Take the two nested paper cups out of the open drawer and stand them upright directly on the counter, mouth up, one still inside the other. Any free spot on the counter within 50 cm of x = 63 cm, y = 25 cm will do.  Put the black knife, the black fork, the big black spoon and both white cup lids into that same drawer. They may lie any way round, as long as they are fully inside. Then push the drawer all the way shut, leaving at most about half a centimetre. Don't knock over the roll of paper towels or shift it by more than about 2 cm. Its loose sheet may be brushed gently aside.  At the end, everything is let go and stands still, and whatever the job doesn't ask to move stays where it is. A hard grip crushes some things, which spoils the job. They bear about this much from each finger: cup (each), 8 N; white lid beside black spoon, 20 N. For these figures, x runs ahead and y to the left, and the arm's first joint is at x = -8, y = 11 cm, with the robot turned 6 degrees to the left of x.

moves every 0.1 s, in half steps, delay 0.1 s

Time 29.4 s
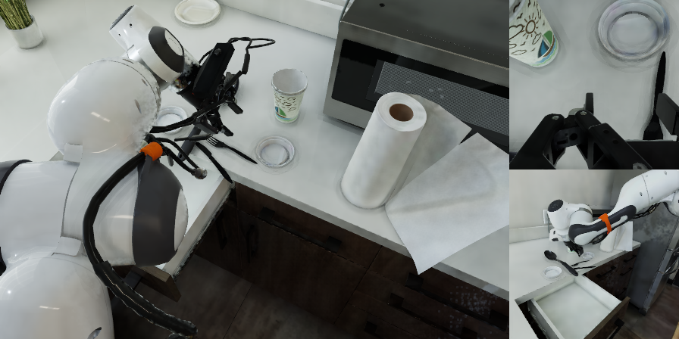C554 R488681412554584494461518410059e456590300

R434508437528566574468
R445506444527558563478
R454504446523552554488
R466502456517540538500
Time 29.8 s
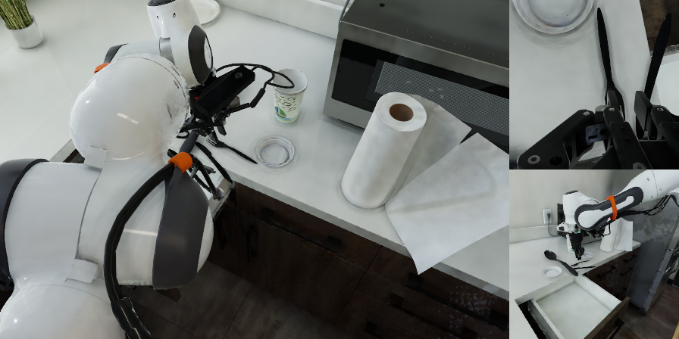C554 R478683404516599493430506429022e463583294

R476500467514530526500
R485496479509518513500
R492494490507512504500
R499494496506508500500
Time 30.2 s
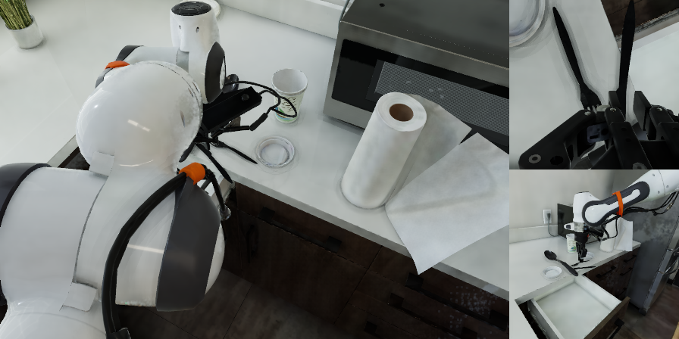C554 R474684399500600496421498439021e466579289

R502494501506506500500
R506492502506504500500
R508492502506504500500
R508492502
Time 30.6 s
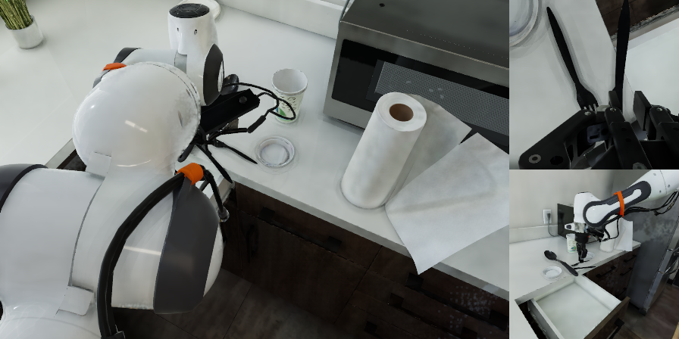C554 R473684399500600497420499440021e466578288

R504494499
hold
hold
hold
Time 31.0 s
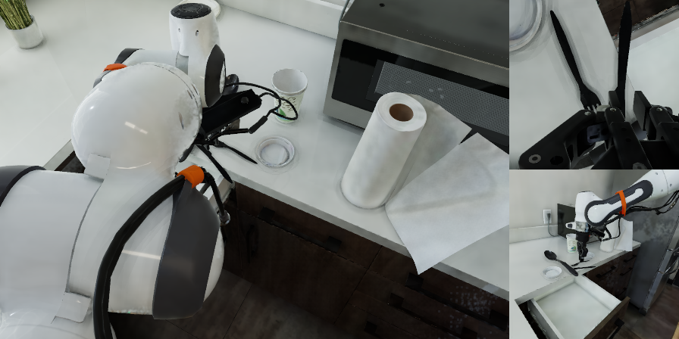C554 R474683399500600499419500441021e466577287

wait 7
R500516500
R501530496
R500550494
R502566494500498500500
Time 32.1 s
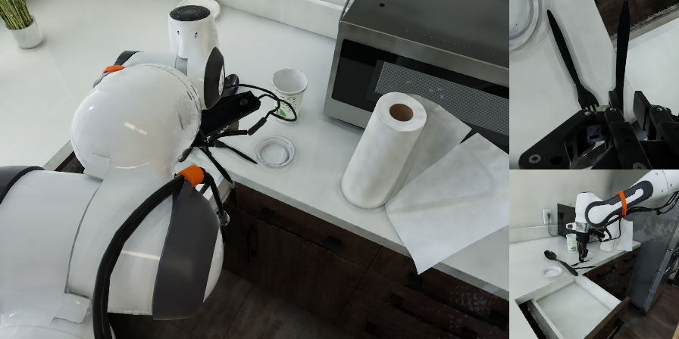C554 R473684399500600499419500441021e466576286

R503566497
R506560500
R509546505
R511534507
